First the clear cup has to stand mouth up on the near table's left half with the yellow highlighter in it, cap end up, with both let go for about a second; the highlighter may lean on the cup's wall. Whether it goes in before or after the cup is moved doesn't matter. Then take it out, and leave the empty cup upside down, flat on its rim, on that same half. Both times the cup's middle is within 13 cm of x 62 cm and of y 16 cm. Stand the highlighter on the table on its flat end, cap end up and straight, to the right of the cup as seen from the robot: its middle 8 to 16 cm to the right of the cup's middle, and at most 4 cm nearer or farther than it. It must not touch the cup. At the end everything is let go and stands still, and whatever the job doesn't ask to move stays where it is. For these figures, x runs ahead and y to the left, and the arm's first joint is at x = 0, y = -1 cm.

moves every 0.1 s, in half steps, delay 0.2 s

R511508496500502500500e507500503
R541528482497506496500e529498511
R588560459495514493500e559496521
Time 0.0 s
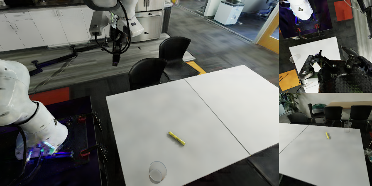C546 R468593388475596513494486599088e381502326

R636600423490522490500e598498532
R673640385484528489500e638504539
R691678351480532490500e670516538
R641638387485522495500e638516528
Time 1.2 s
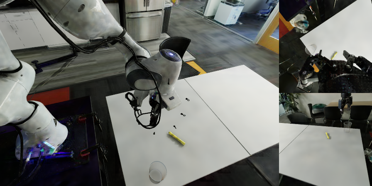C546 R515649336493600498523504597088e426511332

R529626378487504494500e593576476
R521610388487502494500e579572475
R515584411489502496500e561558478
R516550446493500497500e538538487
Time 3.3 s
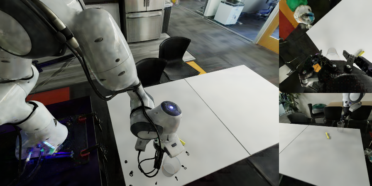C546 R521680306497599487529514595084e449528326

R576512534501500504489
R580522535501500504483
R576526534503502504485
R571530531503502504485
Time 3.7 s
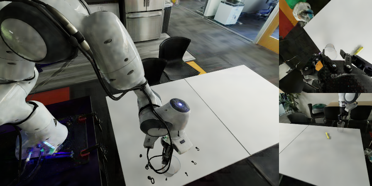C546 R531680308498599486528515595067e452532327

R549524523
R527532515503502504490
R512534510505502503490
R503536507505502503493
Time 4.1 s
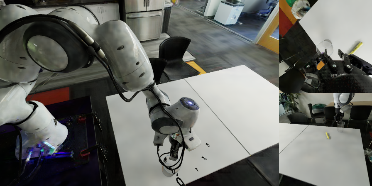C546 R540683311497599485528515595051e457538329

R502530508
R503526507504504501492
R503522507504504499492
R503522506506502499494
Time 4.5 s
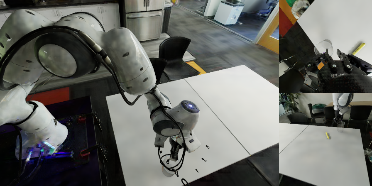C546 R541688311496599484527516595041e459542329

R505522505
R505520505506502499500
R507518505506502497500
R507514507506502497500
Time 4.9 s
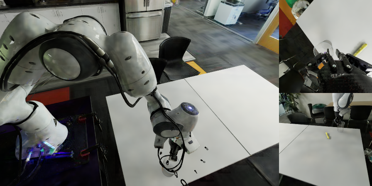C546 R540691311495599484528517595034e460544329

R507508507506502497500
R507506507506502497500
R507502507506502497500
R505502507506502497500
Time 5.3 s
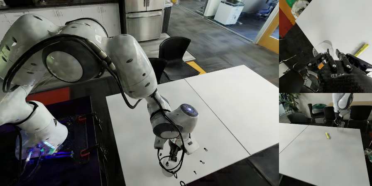C546 R540692311495599484528517595034e461545329

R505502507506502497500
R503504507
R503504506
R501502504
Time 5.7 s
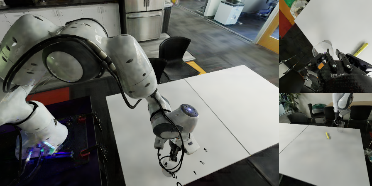C546 R541692311496599485529516594034e461546329

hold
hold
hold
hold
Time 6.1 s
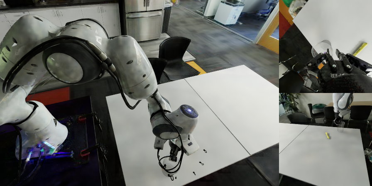C546 R541693312496599486529514595034e461546328

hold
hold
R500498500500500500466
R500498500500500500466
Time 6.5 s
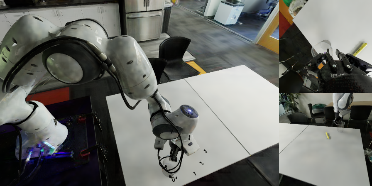C546 R541693312496599487529514595034e461546328

R500498500500500500469
R498500500500500500479
R498500500500500502489
R498500500500500502495
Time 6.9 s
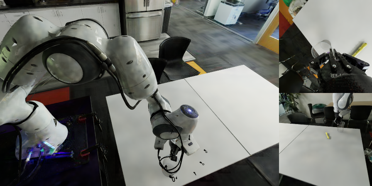C546 R541693312496599487529514595008e461546328

hold
hold
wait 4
R496486501
R496470501
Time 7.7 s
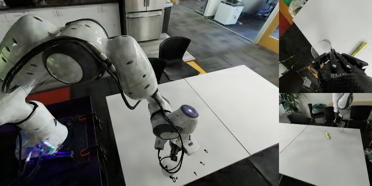C546 R542693312497599487528514595004e461546328

R487464529500504500496
R476460556
R471464561498506500496
R459472573498508500496
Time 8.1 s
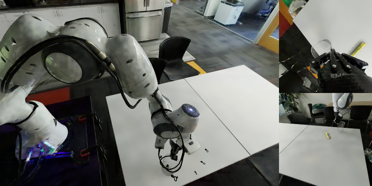C546 R542692312496599487529514595004e461545328

R452478581496510501496
R453480572496510501496
R452482577496512499496
R452482577496512499496
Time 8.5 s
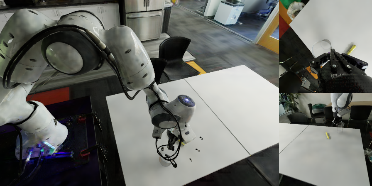C546 R539690325495599488529513595004e459542333

R456482568497512496496
R456480570497512496496
R457480572497512496496
R460482565497510496496
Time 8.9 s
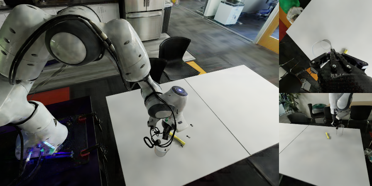C546 R534690338494599488532513594004e457540339

R459482571497510494496
R458484575497510494496
R460484569497510494496
R459484573497512494496
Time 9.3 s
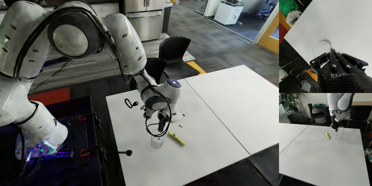C546 R529689349493599488535514593004e455539345

R460484575497512494496
R462484566497512494496
R460484569497510494496
R459484571499510496496
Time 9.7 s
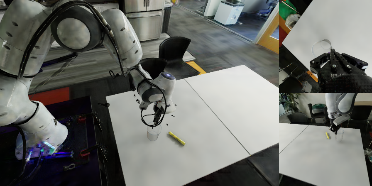C546 R525689360493599488537514592004e453538350

R462484564499510496496
R460484569499512496496
R459484573497512496496
R462484566497512496496
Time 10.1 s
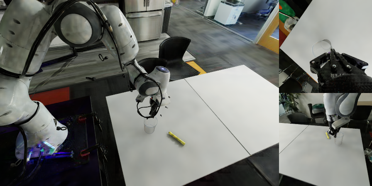C546 R520689374493599488540514591004e450537356

R461484571497512496496
R459484573498512498496
R464484566496510499496
R465484570496510499496
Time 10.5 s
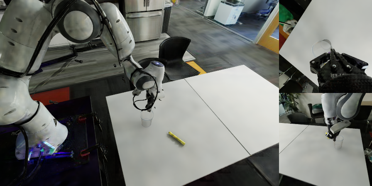C546 R515689386493599489543513590004e448537361

R468484576496512499496
R473486568497512496496
R474488568497512496496
R477492559497510496496
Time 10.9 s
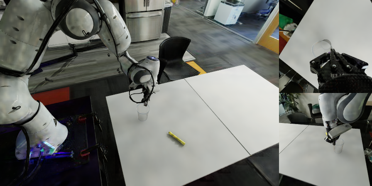C546 R509688397493599489545513588004e445537365

R480494553496510499496
R484496546496510499496
R492498532496508499496
R498510521495508497496
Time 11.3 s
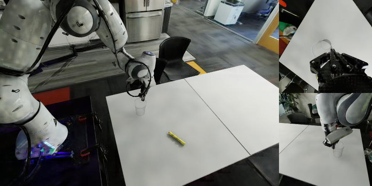C546 R505687407492599489547513587004e442537369

R500518512497508496496
R502522508497506496496
R502524508497506496496
R504522509497506496496
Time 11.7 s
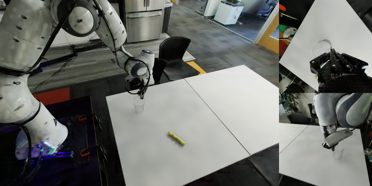C546 R504688411492599489548514587004e442538371

R506522509497506496496
R507518507499506496496
R507516505499506496496
R509512504499506494496
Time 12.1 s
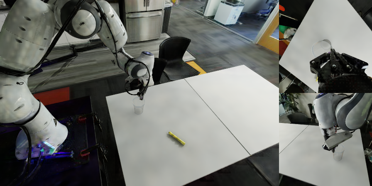C546 R503691411491599488548515586004e443540372

R509508504499504494496
R509506504499504494496
R509504504499504494496
R509504504499504494496
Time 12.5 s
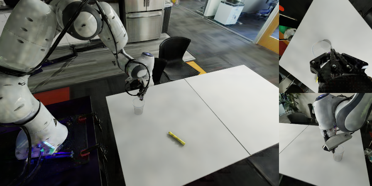C546 R503692411491599488548515586004e443542372

R507504503499504494496
R507504503499504494496
R506504501
R506502497
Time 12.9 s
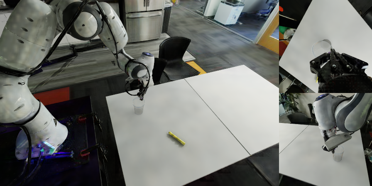C546 R503692412491599488549515586004e443542372

R505500495
R505502495
R503502495
R501502496
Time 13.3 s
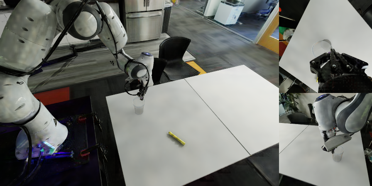C546 R504692412493599488551514585004e443542373

hold
hold
R500502498500500500526
R500502498500500500526
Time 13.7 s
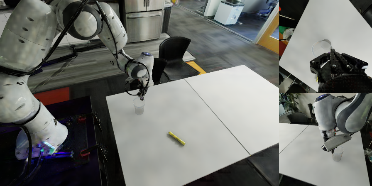C546 R504692412493599488550514585004e443542373

R498502498500500500524
R498498500500500500514
R498494502
R498494502
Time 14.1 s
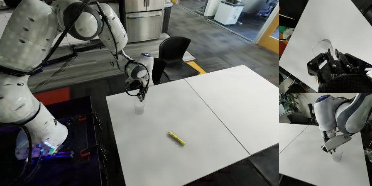C546 R504693412493599488550514585028e443543373

R498494502
R498494502
R498494502
R498494502
R498494500
R500494500
R500480500
R500466502
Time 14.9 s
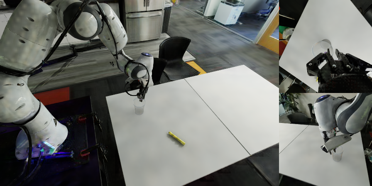C546 R504693412494599488550514585031e443542373

R506436497498500500508
R508410490498502500508
R521422463495504497517
R533444437493504493511
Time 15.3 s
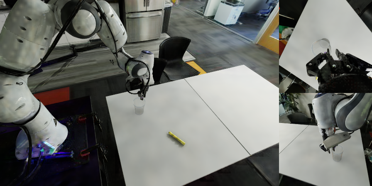C546 R506688414495599489551512585036e442540372

R530474425492504491509
R533496416492506491500
R537508417493506487500
R537510430493504487500
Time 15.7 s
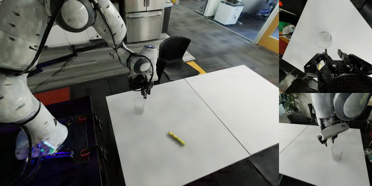C546 R513679407500599487553512584050e440535369

R540522431493506485500
R540534433493506485500
R537540440493506485500
R541552439493506483500
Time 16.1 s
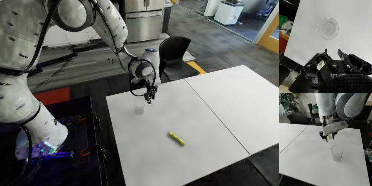C546 R520680396506598483556511582050e440535368

R545558438493506483500
R542556443493506483500
R545558440491506483500
R551558437490506482500
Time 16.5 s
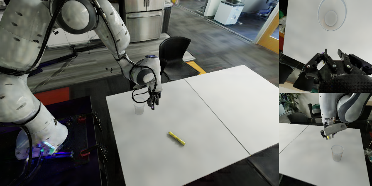C546 R526685387513597480560508579050e442539370

R551554445491504483500
R556556442490504482500
R560560442490506482500
R557556446490504482500
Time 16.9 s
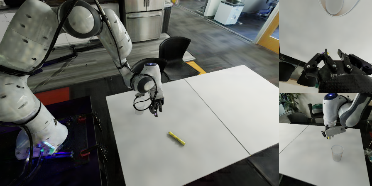C546 R532691377520595475564506577050e444545373

R557558446490504482500
R556556451491504483500
R552552453491504485500
R544544465493502487500
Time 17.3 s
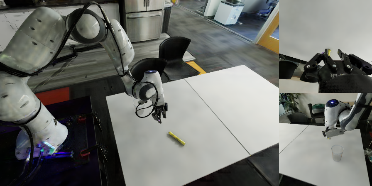C546 R538697369527592471567504574050e447553376

R539538470494500489500
R534532475494500491500
R530528478496500491500
R527526481497500493500
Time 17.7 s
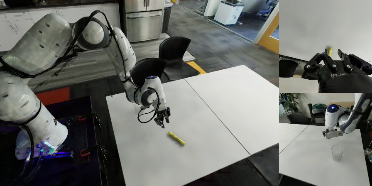C546 R543702363531589468569502573050e448560378

R525526481497500493500
R521524484497500494500
R521524484497500494500
R521524484497502494500
